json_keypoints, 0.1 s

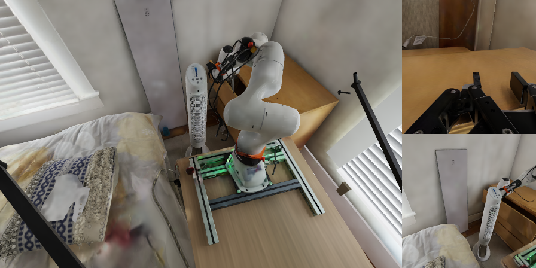R 772 -117 23, 37 0 -93, 91 18 37, 43. Camera -357 301 958, 56 -14 -81, -24 -97 0
{"arm": {"points": [727.3, -117.2, 134.5, 743.6, -122.6, 11.7, 800.9, -111.1, 34.8]}}

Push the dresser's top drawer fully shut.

{"arm": {"points": [729.1, -143.7, 143.1, 747.9, -172.8, 24.0, 805.0, -158.5, 46.1]}}
